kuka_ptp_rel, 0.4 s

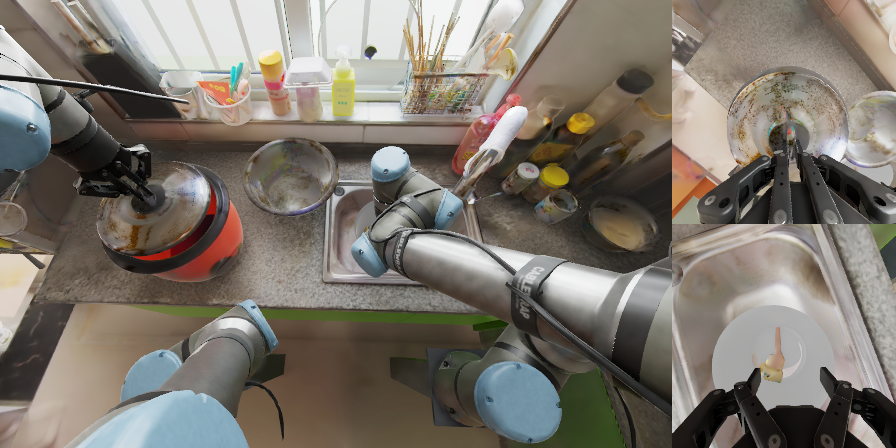R joints -46 -99 -128 -51 85 152, 391 -152 191, -6 -19 -98, -95 31 0, 87. L joints -54 -69 -111 -91 91 -10, 349 403 458, 0 0 -100, 72 -70 0, 13. Camera 69 -6 917, 43 2 -90, 3 -100 -1

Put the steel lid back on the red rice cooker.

R: GRIP(87.3)
L: PTP_REL {A1 -0.13, A2 0.09, A3 -3.03, A4 2.97, A5 0.00, A6 -0.13}
L: GRIP(0.0)
